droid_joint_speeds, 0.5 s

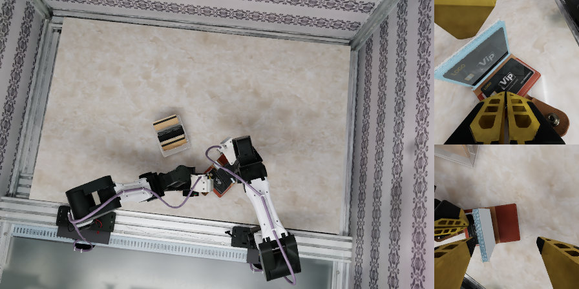R joints 20 76 48 -45 -7 -23, 243 -188 88, 22 21 -95, 71 -71 1, 93. L joints -59 110 42 29 12 20, 179 -102 19, 18 -77 -62, -98 -11 -15, 0. Camera 55 -150 1451, 18 2 -98, 11 -99 0

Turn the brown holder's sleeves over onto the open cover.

[0.01, -0.02, -0.02, 0.00, 0.00, 0.01, 0.00, 0.00, 0.00, 0.00, -0.01, 0.00, 0.00, 1.00]
